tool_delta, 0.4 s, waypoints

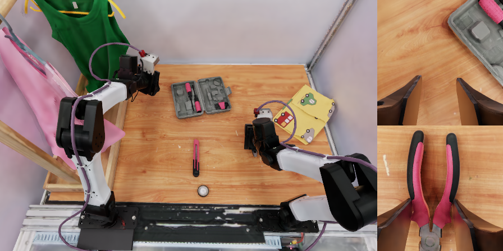R 248 823 417, 3 67 74, 100 -4 -1, 47. L -163 749 642, 42 59 69, 86 -1 -51, 41. Camera 854, -2 86 51, 100 2 0

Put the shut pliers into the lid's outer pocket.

R615414494502509501455 L500500500500499500501
